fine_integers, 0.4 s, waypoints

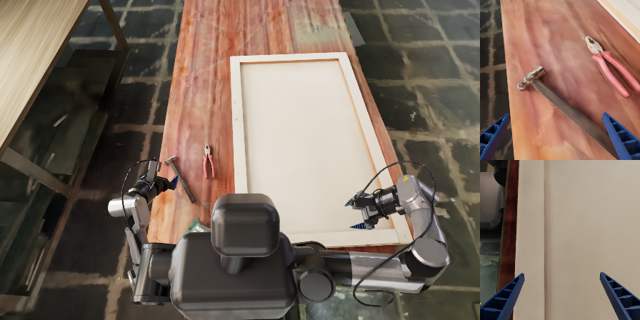R 228 -461 145, -1 48 -88, 100 3 0, 86. L 435 317 122, 78 -22 -59, -27 -96 0, 101. Camera -110 -23 1200, 50 0 -87, -1 -100 -1
22821,-46082,14460,-19124,-19645,-4904,8554,43528,31656,12198,26623,-3708,13607,10100

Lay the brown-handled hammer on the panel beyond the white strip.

22811,-46109,14456,-19103,-19631,-4879,8544,43894,31745,11890,26923,-3161,13600,9656
